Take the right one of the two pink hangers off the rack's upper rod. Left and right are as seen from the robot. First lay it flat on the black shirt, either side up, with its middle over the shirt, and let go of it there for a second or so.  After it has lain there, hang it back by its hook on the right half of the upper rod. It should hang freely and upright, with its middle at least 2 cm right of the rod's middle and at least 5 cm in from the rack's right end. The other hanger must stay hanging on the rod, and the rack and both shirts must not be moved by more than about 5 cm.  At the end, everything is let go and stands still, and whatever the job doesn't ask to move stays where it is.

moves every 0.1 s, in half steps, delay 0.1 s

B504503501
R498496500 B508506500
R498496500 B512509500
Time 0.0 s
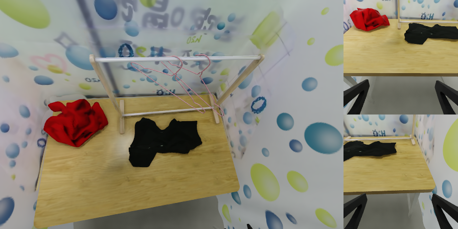C565 R591663204490534594600501510099e614677090 L479665188491536593599497510100e480676071

R498496500 B515511500
B516512500
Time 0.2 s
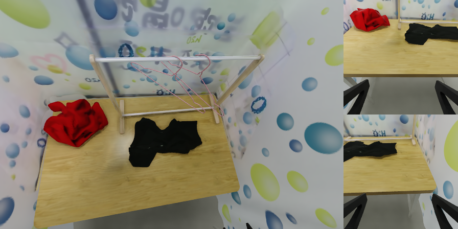C565 R590663205490534594600501510099e613677091 L478665190491536593599497510100e479676072

B517512500
B517512500
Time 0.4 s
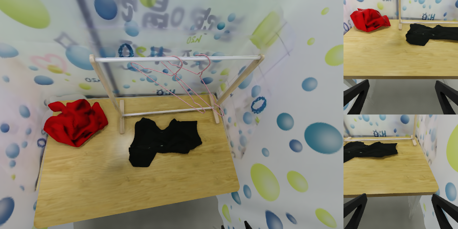C565 R588663207490534594600501510099e612677093 L477665191491536593599497510100e477676074

B517512500
B517512500
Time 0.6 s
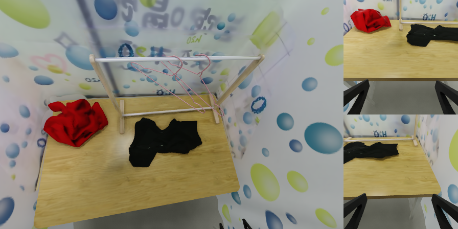C565 R587663209490534594600501510099e610677094 L475665193491536593599497510100e476676076

B517512500
B517512500
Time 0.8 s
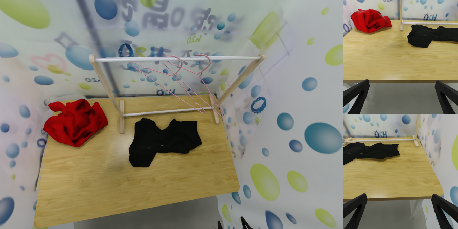C565 R585663211490534594600501510099e609677096 L473665195491536593599497510100e474676078

B516512500
B516512500
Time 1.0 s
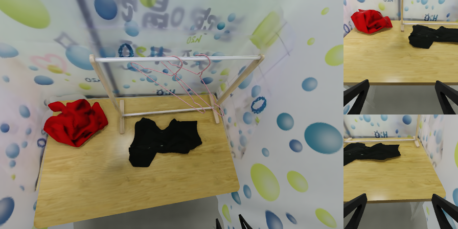C565 R584663213490534594600501510099e607677098 L472665197491536593599497510100e472676080

B516512500
B517512500
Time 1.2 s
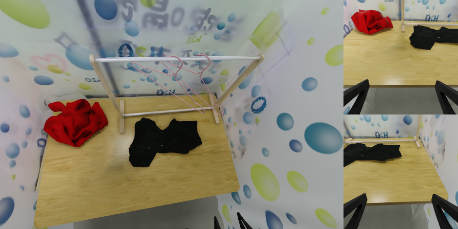C565 R582663215490534594600501510099e605677100 L470665199491536593599497510100e471676082

B517512500
B517512500
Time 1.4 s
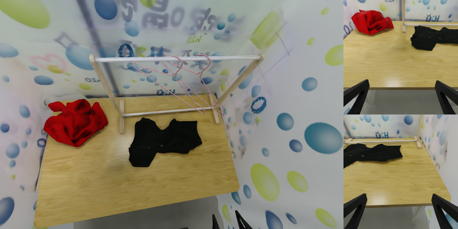C565 R580663216490534594600501510099e604677102 L468665201491536593599497510100e469676083

B517512500
B517512500
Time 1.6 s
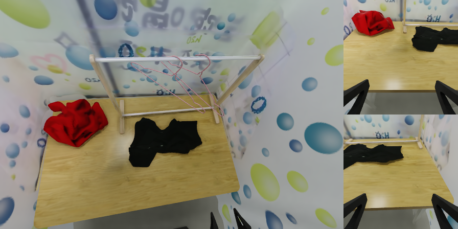C565 R579663218490534594600501510099e602677104 L467665203491536593599497510100e468676085

B517512500
B516512500
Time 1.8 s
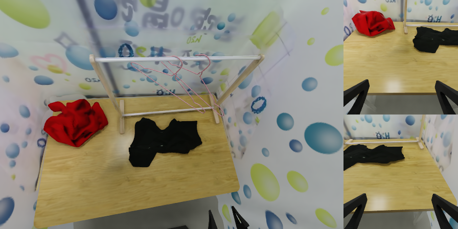C565 R577663220490534594600501510099e600677106 L465665204491536593599497510100e466676087

B516512500
B516512500
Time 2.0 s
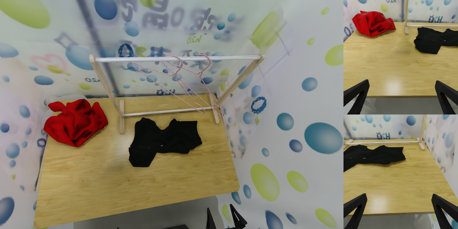C565 R575663222490534594600501510099e599677108 L463665206491536593599497510100e464676089

B517512500
B517512500
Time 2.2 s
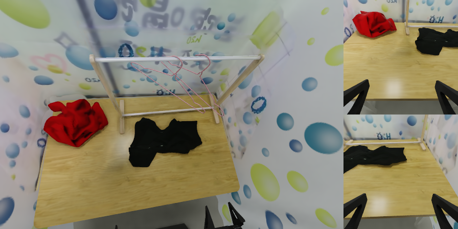C565 R574663223490534594600501510099e598677109 L462665208491536593599497510100e463676090

B517512500
B517512500
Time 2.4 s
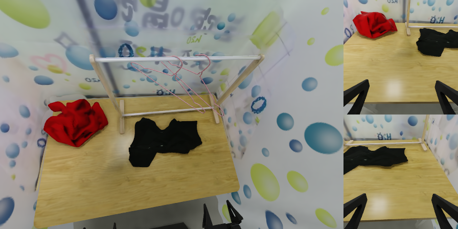C565 R572663226490534594600501510099e595677111 L460665210491536593599497510100e461676093

B517512500
B517512500
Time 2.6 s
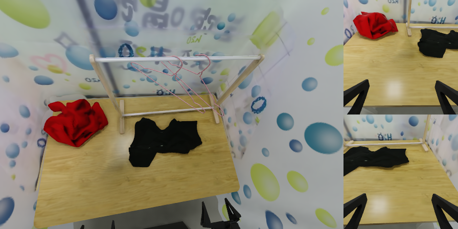C565 R571663227490534594600501510099e594677113 L459665211491536593599497510100e460676094

B517512500
B516512500
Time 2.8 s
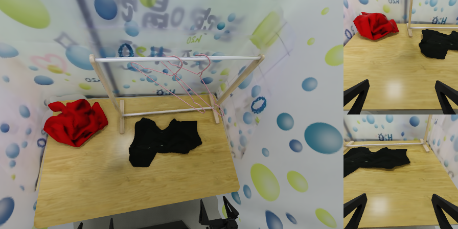C565 R569663229490534594600501510099e593677114 L457665213491536593599497510100e458676096

B516512500
B516512500
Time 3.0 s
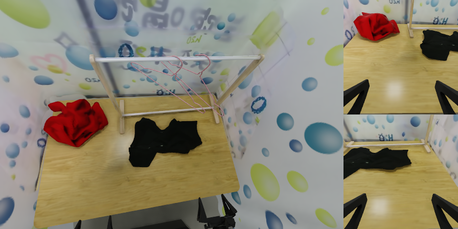C565 R567663231490534594600501510099e591677117 L455665216491536593599497510100e456676098

B517512500
B517512500
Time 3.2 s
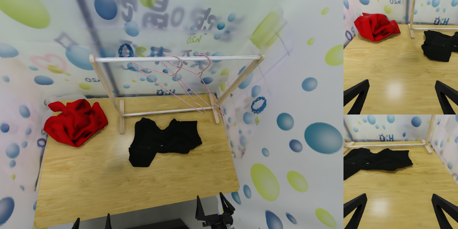C565 R566663233490534594600501510099e589677118 L454665217491536593599497510100e455676100

B517512500
B517512500
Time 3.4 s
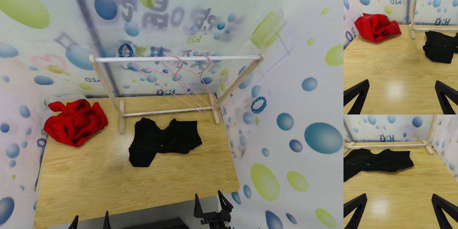C565 R564663235490534594600501510099e587677120 L452665219491536593599497510100e453676102

B517512500
B517512500
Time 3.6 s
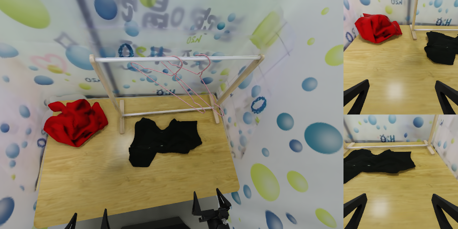C565 R562663237490534594600501510099e586677122 L450665221491536593599497510100e451676104

B517512500
B516512500
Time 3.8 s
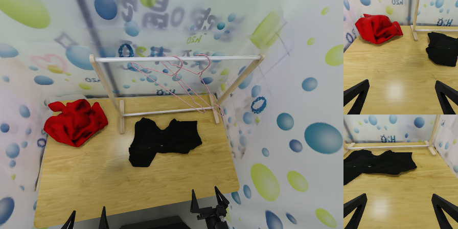C565 R561663239490534594600501510099e584677124 L449665223491536593599497510100e450676106

B516512500
B512509500
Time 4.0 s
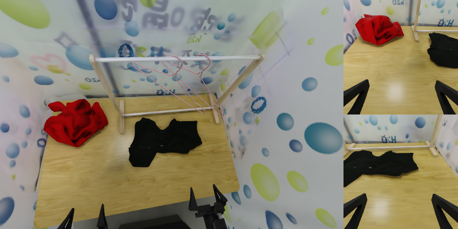C565 R559663241490534594600501510099e582677126 L447665225491536593599497510100e448676108

B508507500
B505504500
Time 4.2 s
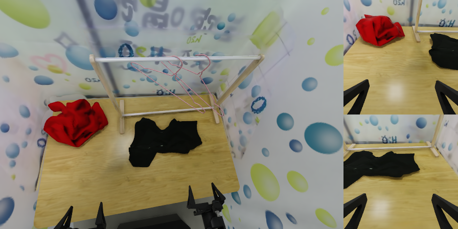C565 R557663242490534594600501510099e581677128 L446665226491536593599497510100e446676109

hold
hold
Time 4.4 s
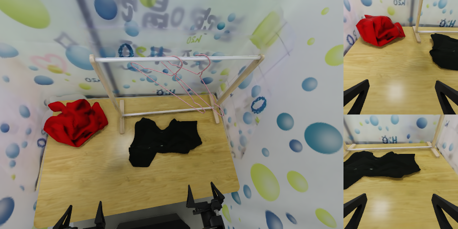C565 R557663243490534594600501510099e580677128 L445665227491536593599497510100e446676110

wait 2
R503498506502500496500e504500504
R509494523508502487500e510498519
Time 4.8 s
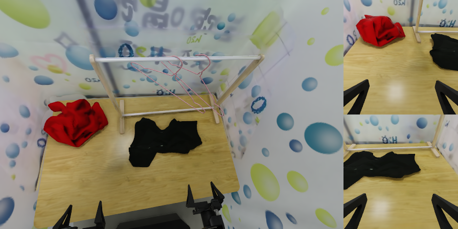C565 R557662243491533594600501510099e580677128 L445665227491536593599497510100e446676110

R521486547515502474500e519494540
R526478575521500460500e533488566
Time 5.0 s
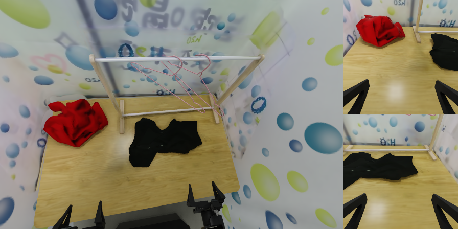C565 R558661245494530595600495508099e581676130 L445665227491536593599497510100e446676110

R535468595524500446500e545480584
R534464603527498439500e550474592
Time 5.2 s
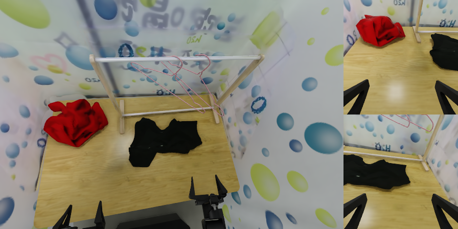C565 R561658252499522598597478506099e584675136 L445665227491536593599497510100e446676110

R534460609528496433500e551466596
R536460611526494429500e553456599
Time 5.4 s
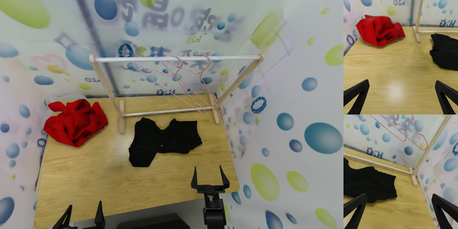C565 R564652262501510600590456503099e588673145 L445665227491536593599497510100e446676110

R536458609525492426500e555448597
R542462604521494424500e556442591
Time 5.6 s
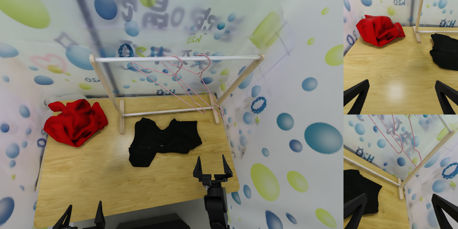C565 R567646273500498600575434499099e593669154 L445665227491536593599497510100e446676110

R545470596515494425500e553438583
R546478586508494432500e548438572
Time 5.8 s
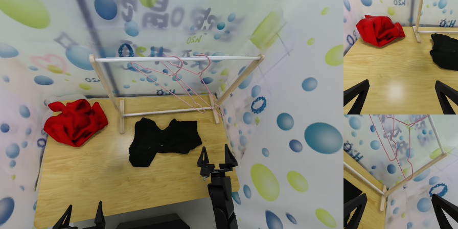C565 R570641282495490599554416494099e598663163 L445665227491536593599497510100e446676110

R550482574503496440500e542442559
R549488560500498452500e535448548
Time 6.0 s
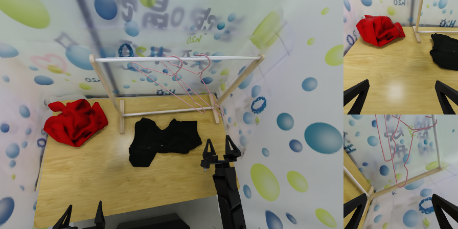C565 R573638290490488599533406492099e602658169 L445665227491536593599497510100e446676110

R543494545498498464500e528460533
R531500528499500478500e518474520
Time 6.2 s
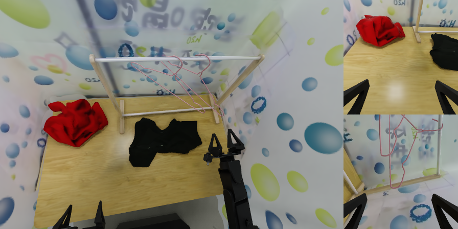C565 R577637295486489599518402492099e605654174 L445665227491536593599497510100e446676110

R519504512499502492500e509486509
R507504505
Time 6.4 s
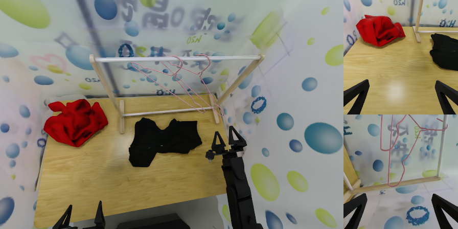C565 R579637297486491599513401493099e606652175 L445665227491536593599497510100e446676110

R506502503
R510500503
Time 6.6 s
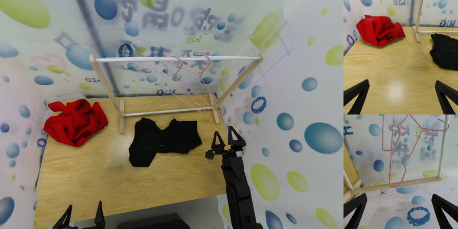C565 R579637297486491599513401493099e606651175 L445665227491536593599497510100e446676110

R510500503
R510500503
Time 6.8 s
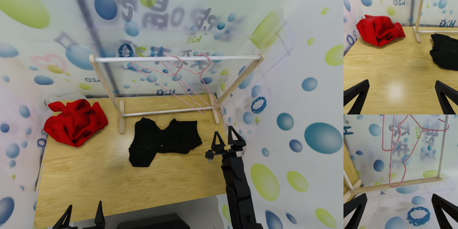C565 R579637297486491599512401493099e606651175 L445665227491536593599497510100e446676110

R506498503
R502496502
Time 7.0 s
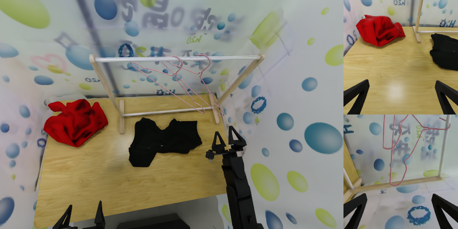C565 R580638297486492599512401493099e606651175 L445665227491536593599497510100e446676110

hold
hold
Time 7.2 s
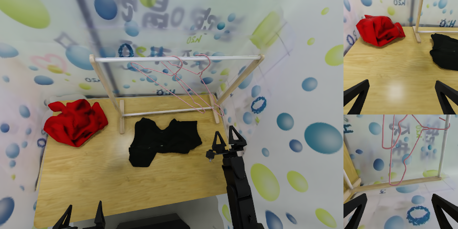C565 R580637297486491599512401493099e606651176 L445665227491536593599497510100e446676110

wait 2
R498500518500498500492
R494500536500498500492
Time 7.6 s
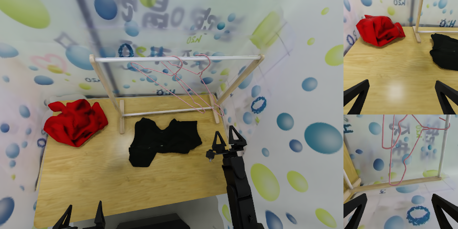C565 R580637298486491599512401493097e606650176 L445665227491536593599497510100e446676110

R492502555500500500496
R481506564
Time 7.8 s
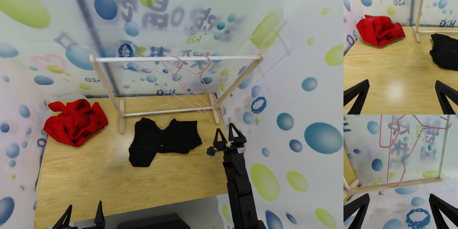C565 R580637300485491598511401493091e606649178 L445665227491536593599497510100e446676110

R468516569
R466516571496498504500
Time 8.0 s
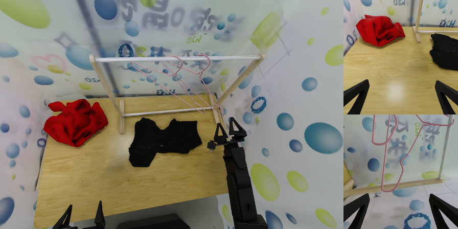C565 R581635308486489598510401491091e603645185 L445665227491536593599497510100e446676110

R473514561
R478514554496500504500
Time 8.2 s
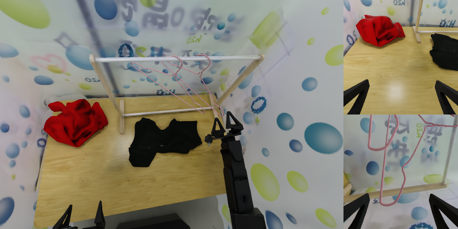C565 R579635314485489598511401491091e599642190 L445665227491536593599497510100e446676110

R477516540
R474518533494498503500
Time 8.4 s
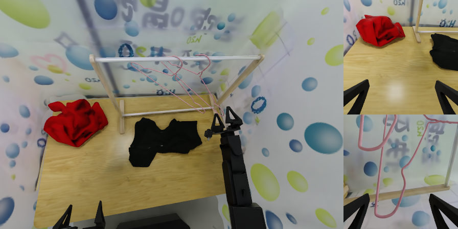C565 R579634318486489598511401490091e597639194 L445665227491536593599497510100e446676110

R474514517
R477512507
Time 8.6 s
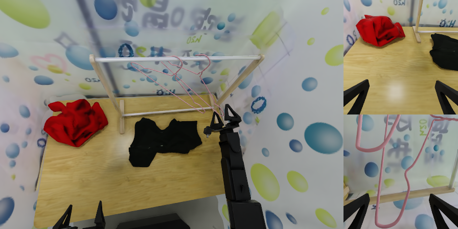C565 R579635322486491599512401492091e595636197 L445665227491536593599497510100e446676110

R476510501
R476508501
